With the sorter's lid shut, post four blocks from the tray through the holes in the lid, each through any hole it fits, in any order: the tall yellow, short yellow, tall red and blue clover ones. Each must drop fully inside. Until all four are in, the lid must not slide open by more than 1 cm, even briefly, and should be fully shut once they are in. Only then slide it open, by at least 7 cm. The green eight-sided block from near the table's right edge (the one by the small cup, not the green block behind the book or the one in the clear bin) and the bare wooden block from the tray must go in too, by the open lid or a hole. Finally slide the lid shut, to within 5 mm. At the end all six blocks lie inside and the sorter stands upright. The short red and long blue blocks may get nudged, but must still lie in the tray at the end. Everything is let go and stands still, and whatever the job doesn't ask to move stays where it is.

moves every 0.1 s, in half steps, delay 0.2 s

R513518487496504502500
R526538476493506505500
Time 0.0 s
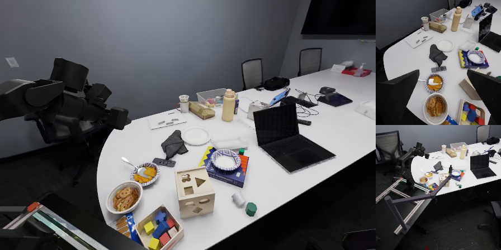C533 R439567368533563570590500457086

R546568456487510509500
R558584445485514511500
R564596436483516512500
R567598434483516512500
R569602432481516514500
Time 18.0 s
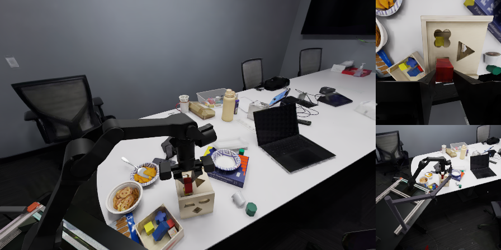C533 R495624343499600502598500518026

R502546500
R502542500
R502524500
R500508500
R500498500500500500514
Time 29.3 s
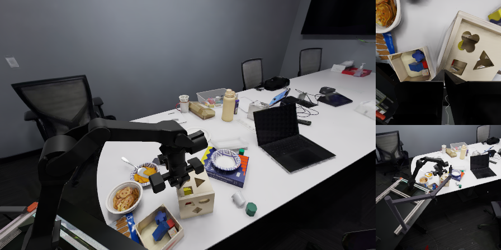C533 R484628338497600502581502559000

R442578472496426498500
R446584475496426496500
R458570480498440498500
R469552485500456498500
R486524495500478498500
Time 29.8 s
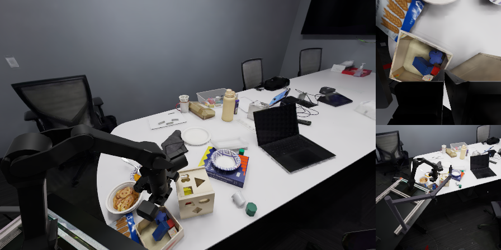C533 R470645332498600500531500595000

R494508497498492500500
hold
hold
hold
hold
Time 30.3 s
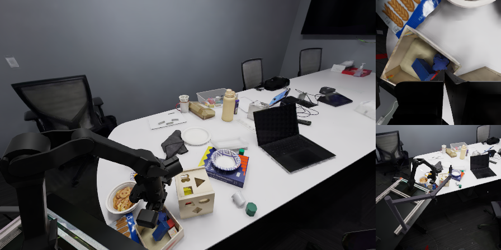C533 R467648331498600500522501598000

hold
R498518498
R498534498
R498538496
R498534498
R500528498
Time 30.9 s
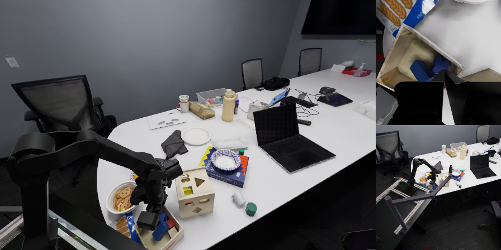C533 R467653331498600500522501598000

R500522500
R500512500
R498504498
hold
hold
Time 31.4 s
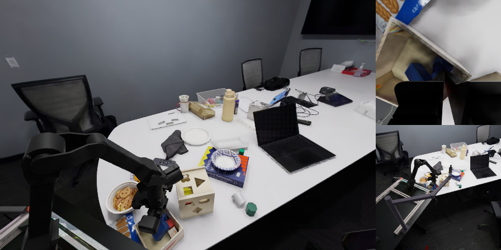C533 R468657331498600500522501598000

R493502491502512502500
R487502485502524502500
R486504481502532502500
R484502482502532502500
R489502489502518502500
R494502495
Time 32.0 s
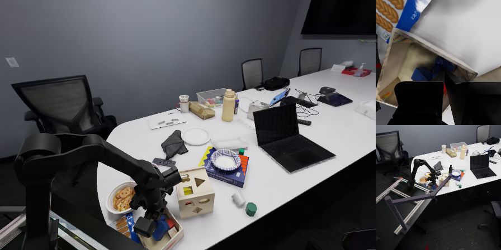C533 R466657328498600502540499592000

R496478498500500500540
R494454497498500500540
R498442498498508500538
R500444500500516502516
R502472500500520500500
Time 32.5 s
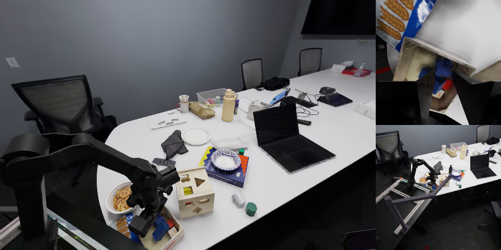C533 R464652327498600501543500590038

R500500500500518500500
R500508500500510500500
hold
hold
hold
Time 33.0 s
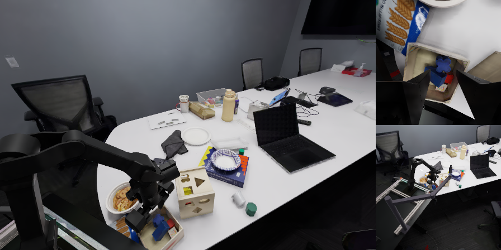C533 R464647327497600501554501584046

R502516502498496496500
R504534504497494492500
R502542502499496494500
R502540500
R500532498
R502526496
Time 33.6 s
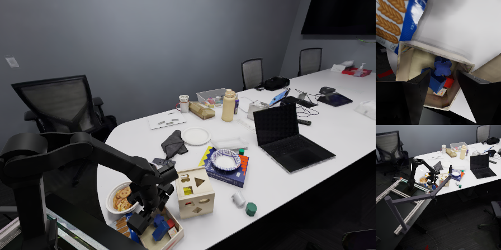C533 R465654327501600500552500586046

R500522496
R498522496
R498514498
R500506500
R500500500500500500483
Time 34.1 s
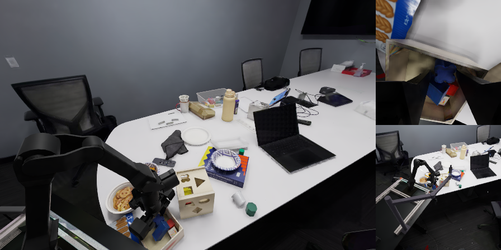C533 R465660327501600500552500586046

R500500500500500500483
R502498500500500500494
R500500500500500500495
R500500500500500500495
R498500498500500500495
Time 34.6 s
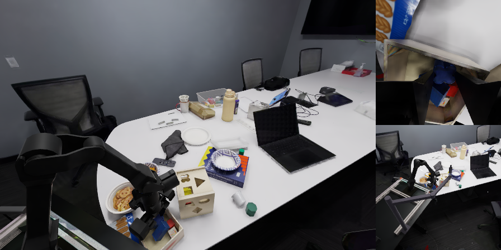C533 R465660327501600500552500586034

R500500500500500500505
hold
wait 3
R500476502
R498454502
R498428502
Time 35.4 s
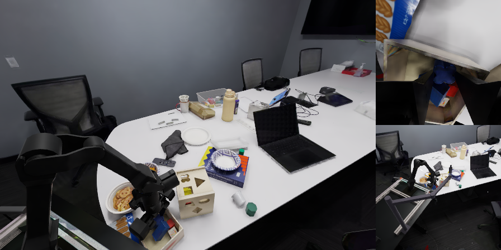C533 R466659327502600500552499586034

R496416500
R515402515502514496500
R529398533505526492500
R543396550509540489500
R551398557511548487500
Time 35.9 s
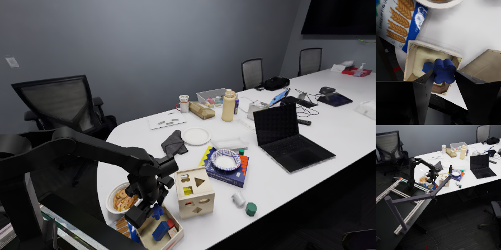C533 R467640329502600501556498583034

R562416568511558485500
R567436577514562483500
R572478583514564483500
R573508581513564485500
R558522564509548489500
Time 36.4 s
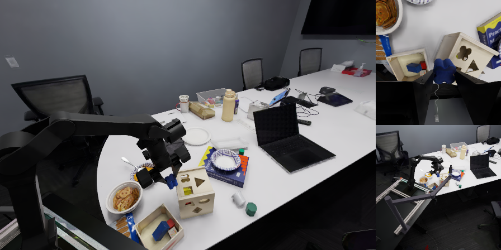C533 R481620346517598505585483549034

R542516546507534491500
R520510522505516494500
R507502507502506498500
hold
hold
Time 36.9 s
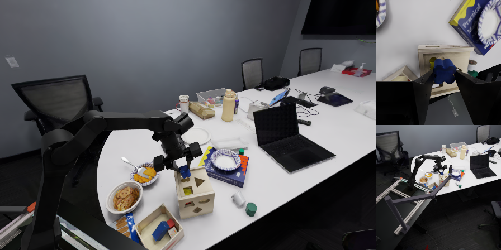C533 R492624358527596504595473518034

hold
hold
R500506498
R498508500
R498510498502500500500
R498508498
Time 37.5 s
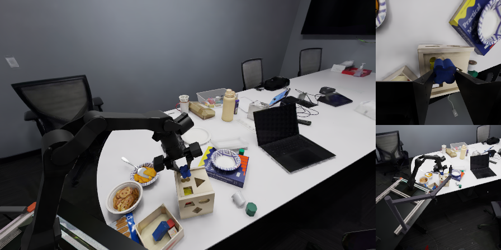C533 R492625358526596504595473519034

R498510498502498502500
R498508498
R498508498504500500500
R498510498
R498508498
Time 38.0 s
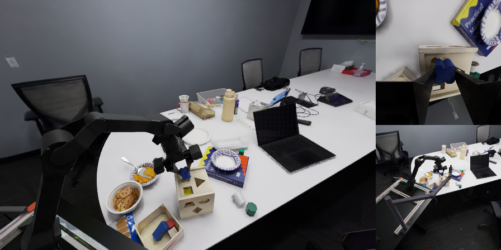C533 R492627357526596506595474519034

R498508498502498502500
R500506498
R496508498
R494506499500500502500
R492508497
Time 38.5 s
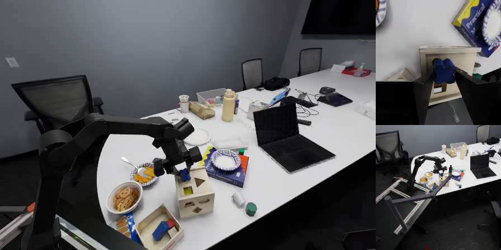C533 R491628357525596508595474519034

R494504497
R496508498496500516500
R502506500495500530500
R502504498496500522500
R500506498496500518500
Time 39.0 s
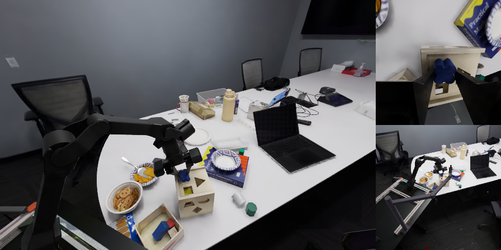C533 R491630357519598506596480519034

R502508500494500522500
R504508500496500524500
R500506500497500514500
hold
hold
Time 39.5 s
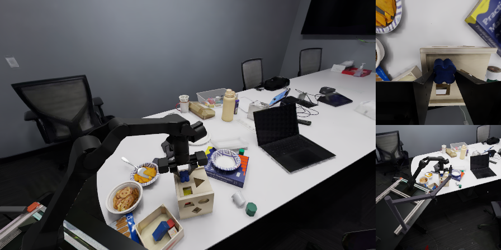C533 R491631357500600503598500519034

hold
R500514500
R502530500
R500522500
R500508500
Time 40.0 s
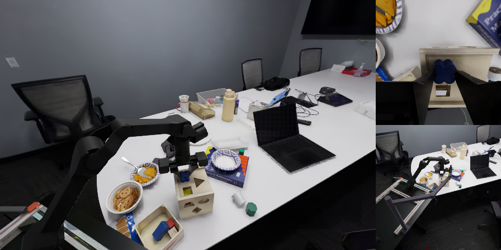C533 R491632357500600503598499519034

R500498500500500500514
R500498500500500500507
hold
R500500500500500500495
hold
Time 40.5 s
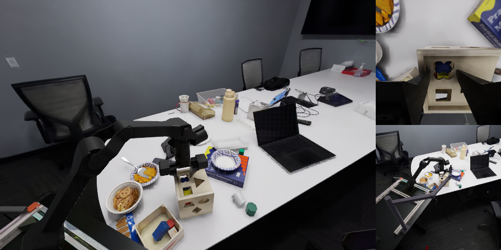C533 R491634357500600502598500519041

hold
hold
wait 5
R502474498
R504448496
R546450480513528495510
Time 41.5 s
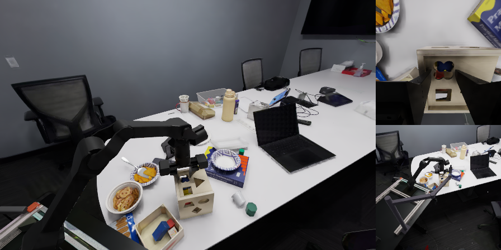C533 R492634357500600503598499519041

R586466464523554490510
R613482451529570487506
R617486449529572487500
R617504453529572487500
R615520451529572487500
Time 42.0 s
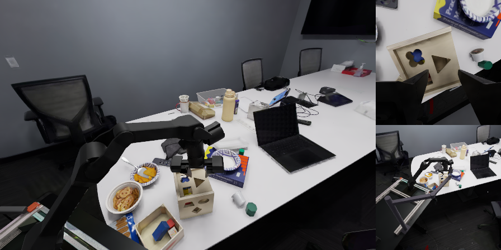C533 R509625350511598515598492482053

R611544452529568487500
R607558456529566489500
R601564457527562489500
R596562461525560488500
R575548469519546492500
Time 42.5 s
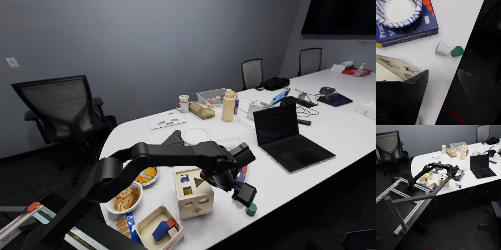C533 R537634338534591524569493428052

R557538475515534493500
R527518487508518497500
R508506497502506498500
hold
hold
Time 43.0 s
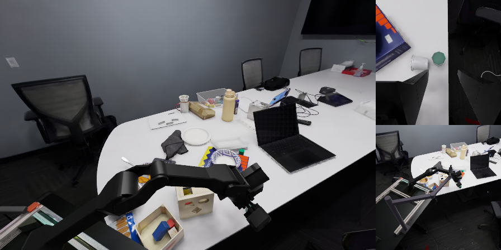C533 R551644332547586522542500409052

hold
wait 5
R515512508507518495500
R531526517511534487500
R541540528516550481500
R547544531516556477500
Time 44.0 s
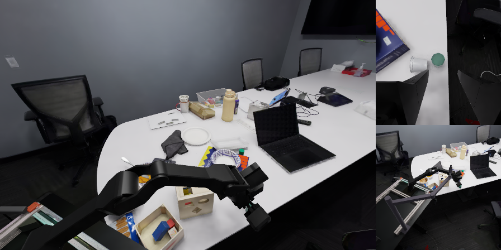C533 R553645333551584520536500407052

R540544524514546481500
R530542519511534487500
R513538509505516494500
R504530504502506498500
R502524500
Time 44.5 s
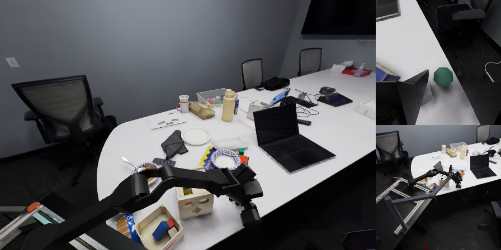C533 R562656338567574505500507400052

R500524502
R500514500
R500504502
R500500500500500500477
R500500502500500500477
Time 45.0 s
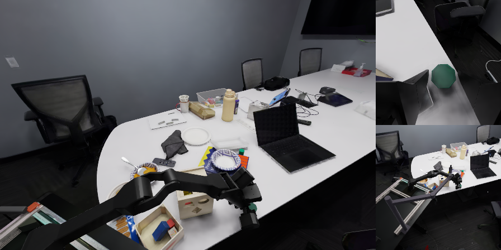C533 R562662338568574505499507400052

R500500502500500500491
R500500500500500500495
R500500500500500500495
R500502500500500500495
R500500500500500500505
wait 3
R498474500
R496452500
R474430501500498504500
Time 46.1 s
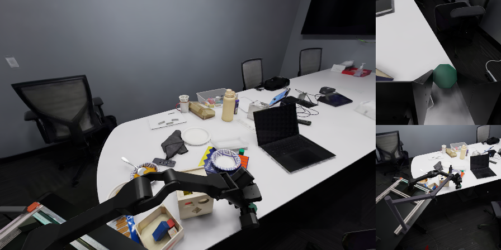C533 R562661338567574505499507400035

R451424505497494508500
R425420507495492514500
R411416509494490518500
R407412509496490518500
R407412507496490518500
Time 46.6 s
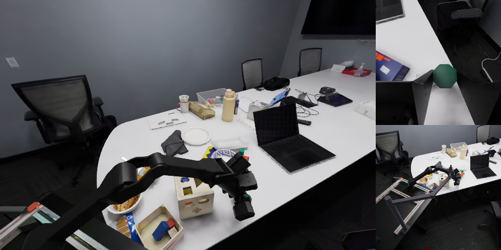C533 R549641340561579505503505400035

R399424506494490518500
R391434510494490518500
R382466511494488520500
R374492512494488524500
R376510510494490524500
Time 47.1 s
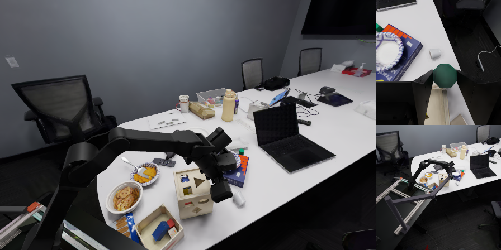C533 R526624342549587507511501401035

R380514511494490522500
R407512509496492516500
R429510507497494512500
R466502503
R488502499
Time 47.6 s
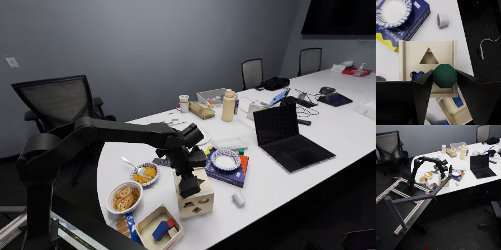C533 R499624344533594506519499402035

hold
hold
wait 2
R502508502502500498500
R506520505502500496500
R508524505501500494500
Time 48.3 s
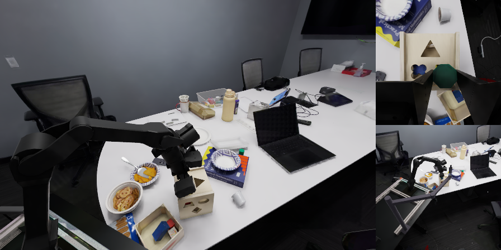C533 R496625344532595506520499402035

R508524505
R516514506
R526506504
R543498508
R553496509
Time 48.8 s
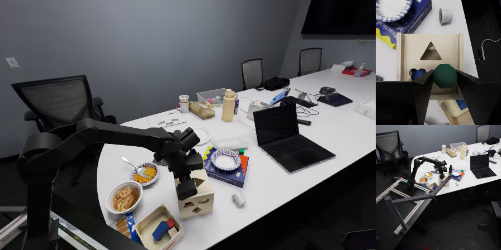C533 R500629345535593506519499402035

R561494512500498498500
R565494514
R567494514
R567496514
R557498514
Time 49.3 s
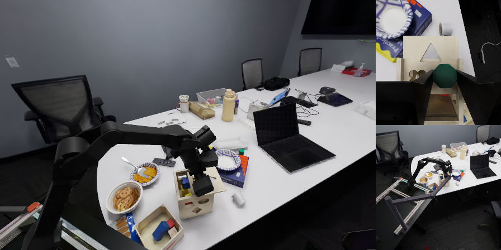C533 R513629348535593506520499402035

R549498511
R528500505
R510500501
hold
hold
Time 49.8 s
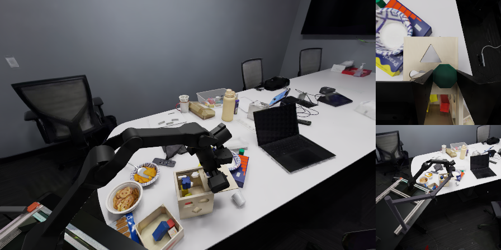C533 R524629350535593507520499402035

hold
R490480501500500504500
R482458502499500508500
R439460510498500526500
R398474514496500544500
R412520514496500540500
R445558511495500530500
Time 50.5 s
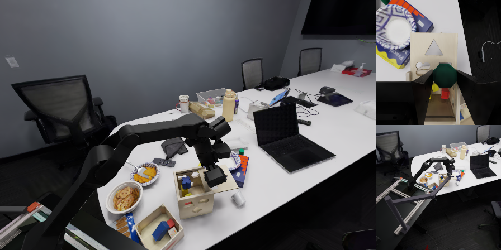C533 R517622351524597505520500402035

R482584504494500518500
R494588503495500514500
R502574502497500508500
R502562500
R502550500
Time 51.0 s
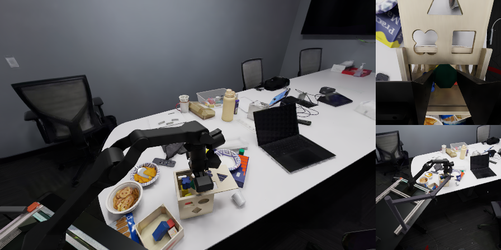C533 R506639353502600500520500402035

R502544502
R500524502
R500508500
R502498500500500500514
R500498500500500500508
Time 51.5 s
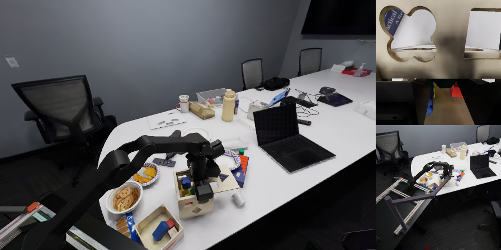C533 R506648353502600500520500402035

hold
R500500500500502500495
hold
hold
hold
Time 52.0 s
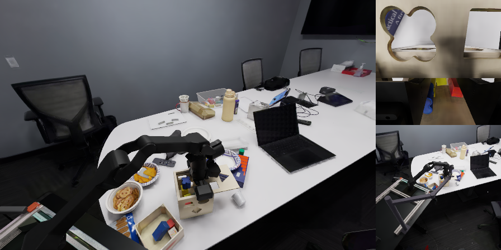C533 R506647353502600500520500402043

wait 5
R500474500
R498448500
R496420496500500500460
R493408493500498500460
R472420459502494498472
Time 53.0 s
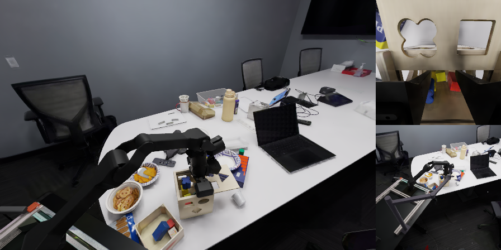C533 R506641353502600500520500402035

R449436427502492496494
R431470401502490496500
R429486399505490494500
R435530405505490494500
R440566416505490494500
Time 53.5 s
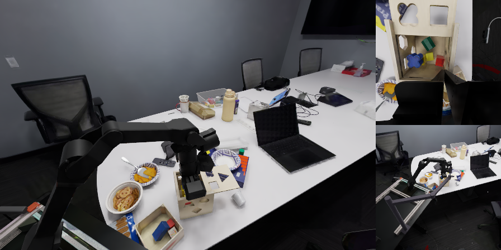C533 R494625335504600503526501403000

R454594435502490496500
R465600450502492496500
R475580465502494498500
R482558474
R493526487
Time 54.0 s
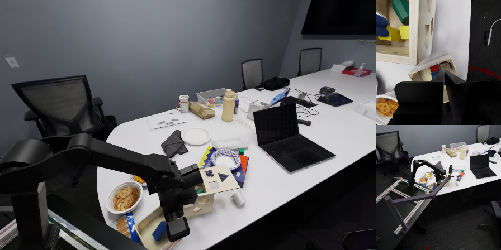C533 R483642321507600506532503405000

R494510495
hold
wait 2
R504522504
R508544505
R506552505
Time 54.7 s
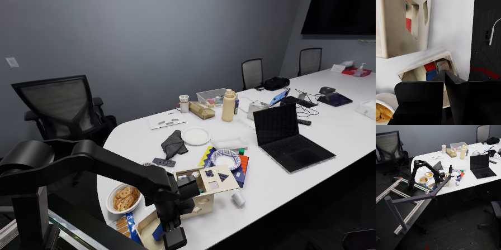C533 R482648318507600507533504406000

R502546502
R500536500
R498528500
R500514500
R498506500
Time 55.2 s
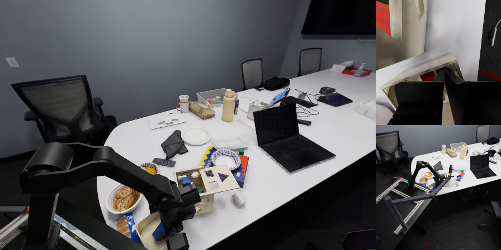C533 R483659319508599507533504406000

hold
R496502500
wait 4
R489504491496504504500
R480504482489510509500
R470506475487516511500
R470504473489518509500
